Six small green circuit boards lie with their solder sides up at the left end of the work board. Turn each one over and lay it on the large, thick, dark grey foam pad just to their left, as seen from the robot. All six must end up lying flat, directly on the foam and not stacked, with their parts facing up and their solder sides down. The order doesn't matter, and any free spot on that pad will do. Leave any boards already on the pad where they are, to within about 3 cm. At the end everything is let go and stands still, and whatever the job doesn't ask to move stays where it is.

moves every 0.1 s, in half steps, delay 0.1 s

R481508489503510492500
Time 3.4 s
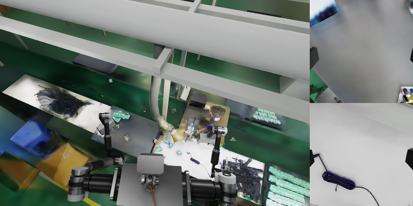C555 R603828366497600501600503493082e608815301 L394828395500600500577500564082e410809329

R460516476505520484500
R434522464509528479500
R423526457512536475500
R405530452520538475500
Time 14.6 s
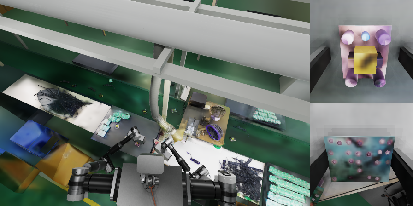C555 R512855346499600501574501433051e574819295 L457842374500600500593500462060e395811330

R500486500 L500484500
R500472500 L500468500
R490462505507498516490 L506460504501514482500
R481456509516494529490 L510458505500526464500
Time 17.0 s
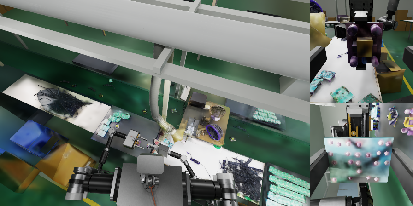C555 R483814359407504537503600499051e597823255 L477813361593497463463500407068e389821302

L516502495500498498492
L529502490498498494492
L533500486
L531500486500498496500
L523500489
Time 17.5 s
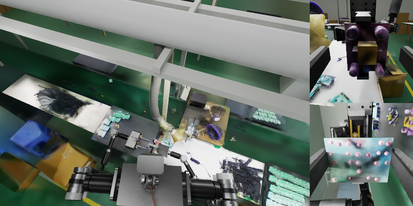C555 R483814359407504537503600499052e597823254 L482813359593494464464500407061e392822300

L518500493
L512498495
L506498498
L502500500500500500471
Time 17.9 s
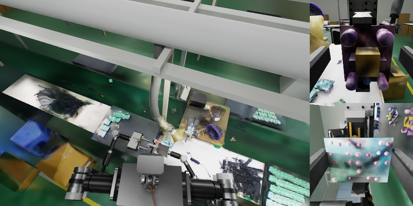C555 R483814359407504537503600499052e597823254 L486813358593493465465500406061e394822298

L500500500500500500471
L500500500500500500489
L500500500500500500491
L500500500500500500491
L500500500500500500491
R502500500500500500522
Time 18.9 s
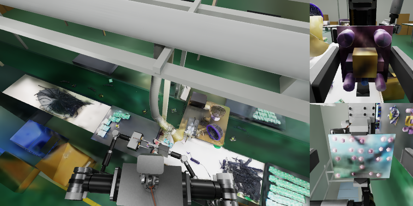C555 R485813358407503537503600499073e598823254 L485813358593493464464500407041e393822299

R528514498487504485500 L464510528509502523490
R528518502481506477500 L460512539514502533490
R528520506476510471500 L459514545518500539490
R527522510472512466500 L457514549521502547490
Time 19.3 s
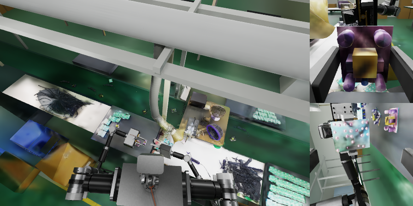C555 R490817357410520538515598485073e603823256 L477816365593513464464500407041e386820307

R527524512468514464500 L457516551523502551490
R525522516466518462500e427510545 L455516557525502553490
R523524515463520460500e410508560 L455516557523502553490
R519520515463524460500 L456514559523500553490e487458577
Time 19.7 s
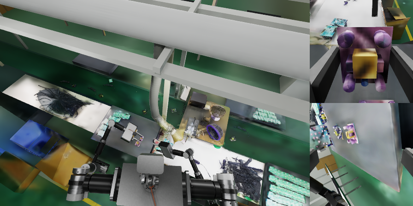C555 R497825359426556537540581457073e595824264 L467820376579552469463501407041e377813322

R517522515463524458500 L456516559523500555490e497456572
R515522515463524458500 L459514557521500555490
R513520515465524460500 L459514555521500553490
R511522513465524460500 L461514553521500553490
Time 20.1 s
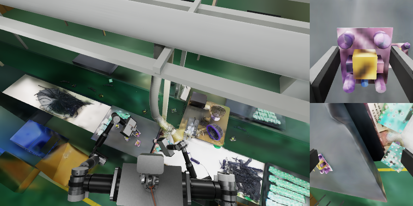C555 R502831362455585528550550429073e577822283 L458824388551584480462501407041e376803337

R511526509465522458500 L465516550521500553490
R509524509470520462500 L469516544519502547490
R509522509474518466500 L470516538517502543490
R506524506480514471500e478470560 L478516529512500535490
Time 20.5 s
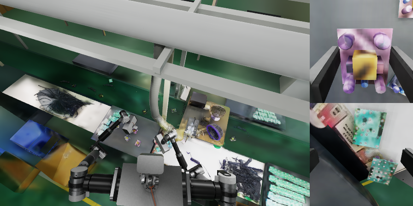C555 R505838363486599509546515412073e563815300 L449828398517598494462501407041e378794349

R504524504485512477500e491476551 L483516523510500529490
R506524506491506489500 L493518512505500516490
R500524504 L500520502
R500516500 L500512500
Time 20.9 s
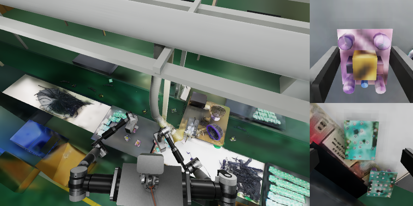C555 R506843364499600501540501409073e560811308 L447832402500600500462499407041e381791353

R500504498e508500505 L500504500
Re508500507
hold
hold
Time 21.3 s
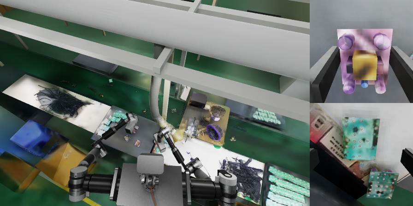C555 R506844364499600500541501409073e561811308 L447833402500600499463499407041e381791353

hold
R502520500500502500490 L500516500
R504538502500506500490 L500530500
R506542500500506500500 L498534498
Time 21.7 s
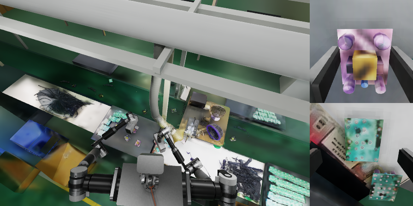C555 R506846364498600501540501408066e562812307 L447835402500600500463500407041e381792352

R504540500500506500500 L498532498
R504530500e520504505 L500524498
R502522498e523502513 L500518498
R504514502 L500512500
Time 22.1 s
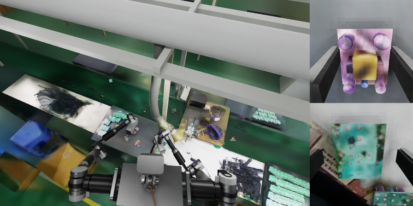C555 R506854364498600500536501407064e565814305 L447841402500600500463500407041e380793350

R502508500 L500506500
R500502500500500500468 L500502500500500500520
R500502500500500500468 L500500500500500500520
R500500500500500500488 L500500500500500500507
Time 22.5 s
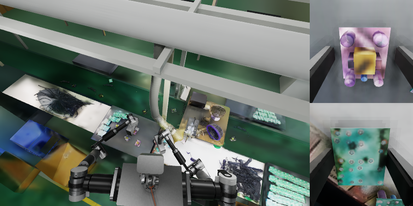C555 R506855364499600501536501407042e566814306 L447842402500600499463499407057e380794350

R500500500500500500491
R500500500500500500491
R500500500500500500491
R500486500 L500484500
R500472500 L500468500
R496464500509494513490e528506502 L509462491495500484500
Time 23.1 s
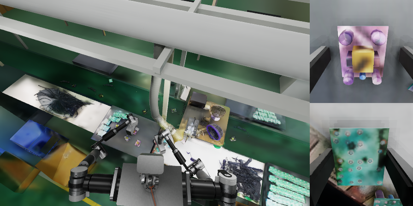C555 R507854364500600500537500407042e567814306 L447840402499600499462499407061e380794350

R492460499520486525490e553520481 L515462481490500469500
R494460498528482534490 L518464471485500455518
R488456495533478542490 L524468462481500449518
R485456491535474544490 L527468454479500447505
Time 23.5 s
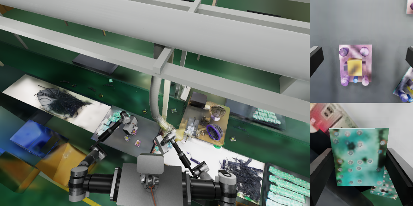C555 R503844364477596515544524414042e577818300 L451832396525596490461501408076e376797346

R479456489537472542490 L529468450479500445500
R477458489541472542490 L531470446479498445500e502550432
R475458490543472541490 L533472444477498447500e514552429
R475460488541474540490e568506410 L536472442477500447500
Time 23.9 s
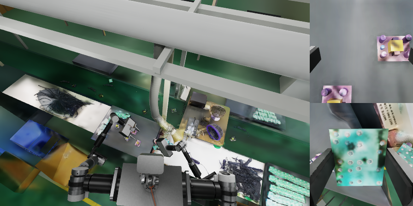C555 R497833363442575533546563438041e593823284 L458825386560576476461501408079e373806333

R471460490543476539490e561500418 L536472442477500445500
R471460490541480540490 L534474442477500445500
R471464488541480540490 L535476444477498447500
R473468490538484538490 L535478448477498447500
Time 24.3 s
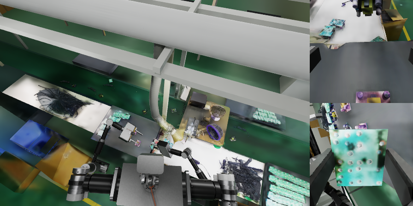C555 R490821361417539540529591472041e607823269 L466818373584541465461502408079e378814318

R475474492534488536490e540492492 L533480452475498447500
R477474491526490530490e509498491 L531484458477498455500e560524438
R480478493520492525490 L532488464482498463500e559518448
R486484495511496513490 L531492478491498479500
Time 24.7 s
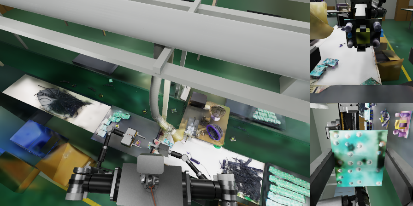C555 R485814360408507538507600497041e615821267 L473814363593503462462500407079e387820305

R492492497 L525498488
R496496498 L514498495
L504500498
hold
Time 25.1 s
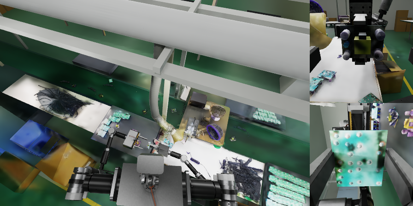C555 R484814359407503537503600499041e613822266 L477813361593496463463500407079e392821302

hold
hold
L516500495500500500492
L533500490500500500492
L537498488
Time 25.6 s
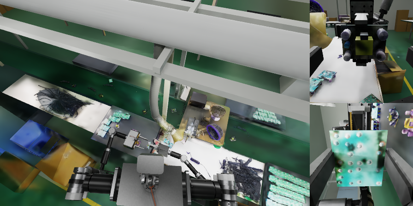C555 R484814359407503537503600499041e613822266 L479814361593497463463500407073e393822301

L533498488
L525498488
L519498491
L512500495
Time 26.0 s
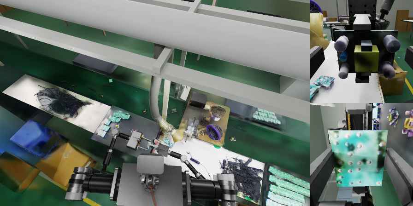C555 R484814359407503537503600499041e613822266 L485813358593496463463500407071e396822300

L506500498e486500503
L502500500500500498470e482500505
L500502498500500500470
L500500498500500500489
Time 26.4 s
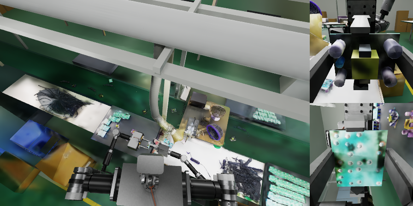C555 R484814360407503537503600499041e613822266 L486813358593496463463500407052e395822299

L500500500500500500491
L500500500500500500491
L500500500500500500491
R502500500500500500522
R504500500500500500522
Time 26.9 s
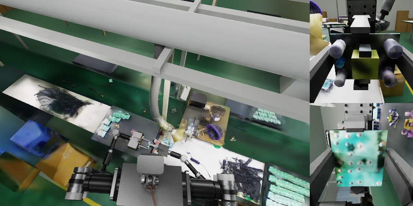C555 R484813359407503537503600499048e613822265 L486813358593496463463500407051e395822299

R514500495500500500508 L486500505
R521500491 L475500510
R525508490489504489500 L471506520507502516490
R524516493481506479500 L472512528514502531490
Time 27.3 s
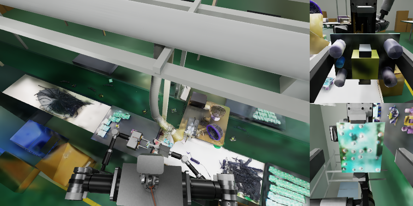C555 R486814358407505537504600497063e615821265 L483813359593498463463500407051e393822301

R524520493476508469510 L472514538521502543490
R522528493468512464510 L473518542523502551490
R520526499461518460500e415522491 L475516546523502553490
R514526497457522459500e386524509 L477518548523500553490
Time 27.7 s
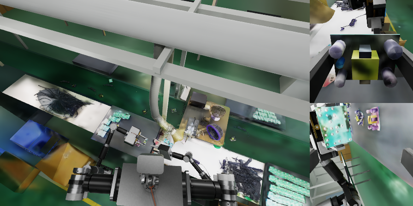C555 R491821355415536538528592474073e615821268 L478817367587533464462501407051e385817313

R508522498456526463500 L477518552525500555490
R506522496458526465500 L477518552523502555490
R504526494458528463500 L479518551523500553490e513458577
R500526492457530461500e368490562 L481518551523500553490e523458573
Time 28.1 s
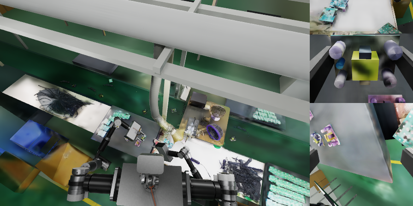C555 R494829353439572534544565438073e591824275 L472822378565571474462501408051e382809330

R500524494461530460500e374480564 L485518547521500553490
R496524492461530460500 L485518547521500555490
R500528492463528458500 L487518541521500555490
R498526492465524458500 L486516537521502553490
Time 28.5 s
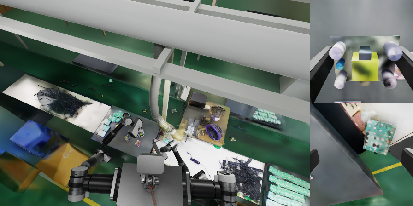C555 R496836351472594518541528413073e568820289 L468827388531594487463500407051e387800344

R498526494472518464500e444462568 L490518529519502545490
R498524496478514469500e464466560 L493518522516500539490
R500524500489508483500 L497520510509500521490
R496524500 L502518504
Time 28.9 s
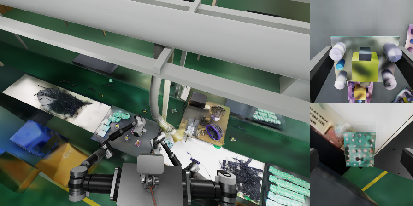C555 R496842350498600501532501405073e556813300 L466831393501600499462500407051e395793352

R500514498 L500512500e509514487
R502504500e511500509 L498504500e509512489
Re509500511
hold
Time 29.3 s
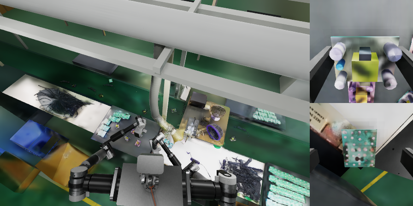C555 R495844349498600500532500405073e556813301 L465833394500600500463500407051e396794351

hold
hold
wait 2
R502520500500500500490 L500516500
R504540502500500500490 L502530500
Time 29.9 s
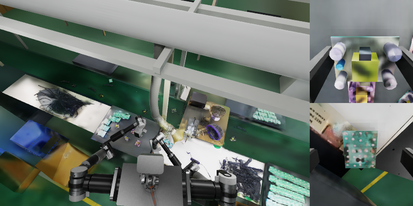C555 R495845350498600500532501405070e557813301 L466834394500600500462500407051e396794351

R506544500 L500534498
R504542500e524508502 L498532498
R502532500e525504508 L498526498e507518482
R504522500 L500518500e511516481
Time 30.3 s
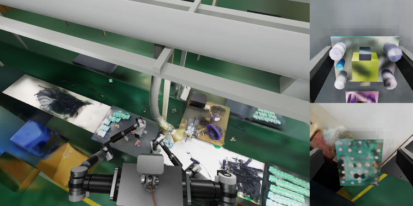C555 R496853350498600500532500405064e561815300 L465840394500600500462500407051e396796349

R502512500 L502512498
R500508500 L500506500
R500504500500500500468 L500502500500500500520
R500502498500500498468e509498511 L500500500500500500520
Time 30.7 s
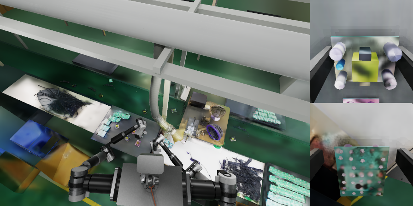C555 R496855350499600500532501405053e562815301 L465842394500600500462500407057e397798347

R500500500500500500489e509498511 L500500500500500500507
R502500502502500500491
R502500500500500500491
R500500500500500500491
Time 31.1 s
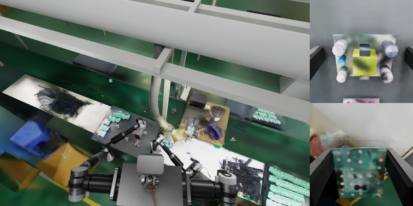C555 R496856350499600500532501405041e563815302 L465842394500600500462500407071e397798347

R504486498 L500484500
R508472496 L500468500
R510460499509494513490 L504460494493500484500
R514452501518486527490 L507458486486500469500e487518481
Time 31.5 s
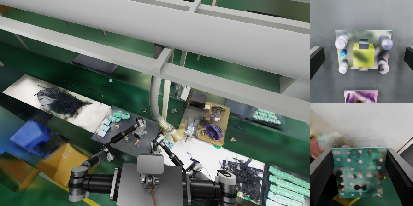C555 R497852349497600501533502406041e565815301 L466838393502600499462500407071e397798347

R514450505528480536490e590530468 L505460480483500457508e476530463
R509446509535476544490e603530453 L506464472479500449508
R505450510537474544490 L504468466479498445500
R499454512537472542490 L504468464479498445500
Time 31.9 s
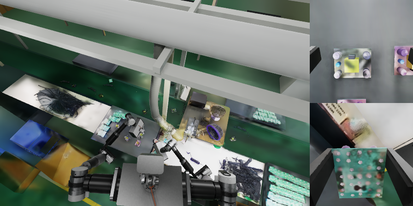C555 R497840351467592520543534416041e582820294 L468829388534593485461500408078e392803340

R491456515541470540490 L503472458477500447500
R489458517543472539490 L505472456477500447500
R485462517542474537490 L505474456479498447500
R483464517544474537490e580494437 L505474456479498445500
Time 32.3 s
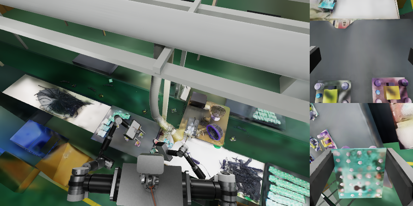C555 R493828355434567535542571443041e603822282 L469823379567568471460500408078e388811327

R481466517545478539490e571490445 L505478454477498445500
R481470517541482540490 L507478455475498447500
R481474513538484538490 L511480459475498447500e538526432
R479474513536486536490 L512482461477498447500e542522435
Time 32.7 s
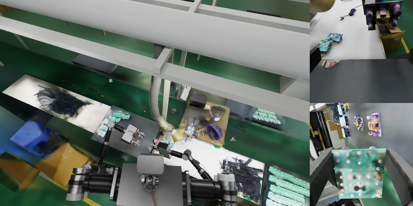C555 R488818359413529540522595479041e618820274 L471817369588531463461501408078e391818313

R483482511528490528490e526490524 L516484465479496455500
R487486511521494523490e471512480 L516488471482496463500
R488488505509498513490 L521494481491498479500
R494490502 L523500489
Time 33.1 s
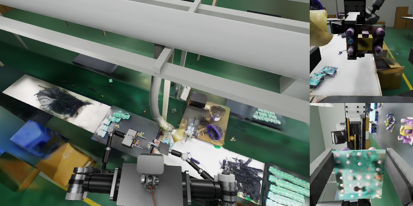C555 R485815362407504537504600499041e623819276 L474814362593498463463500407078e398821302

R498494500 L514500495e492502499
L504500498e486500501
hold
hold
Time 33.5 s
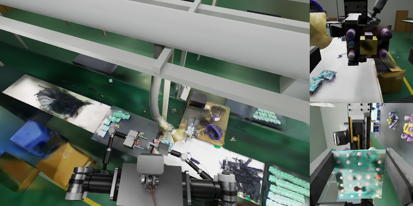C555 R484814362407503537503600498041e622819276 L477814361593496463463500407078e398821301

hold
L515500491500500498492
L529498482502500496492
L533498480
L531498482e495504486
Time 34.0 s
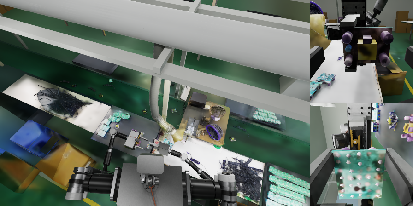C555 R484814362407503537503600498041e622819276 L480813359593495463463501407071e400822299

L523498489e485502491
L515502491
L510500495
L506500496
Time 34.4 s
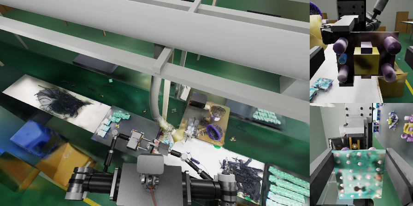C555 R484814362407503537503600498041e622819276 L485813357593495463463501407071e399822298

L502500498500498498470e482502499
L502500500500500498470e482500501
L498502500500500500490
L500500500500500500491
